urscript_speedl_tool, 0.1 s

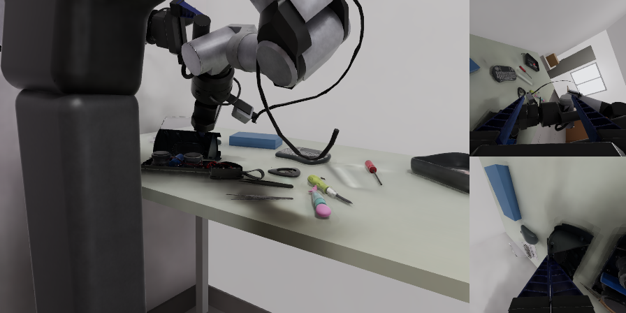R -76 191 1059, -7 73 68, -22 65 -73, 3. L -67 -41 1088, 92 16 -37, -6 -87 -50, 102. Camera 256, 0 23 97, 100 -2 0

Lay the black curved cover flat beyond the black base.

speedl(in_tool([-0.003, 0.010, 0.003, 0.00, 0.00, 0.00]), a=5) # right
rq_move(192) # right
speedl(in_tool([0.000, 0.000, 0.000, 0.00, 0.00, 0.00]), a=5) # left
rq_move(1) # left
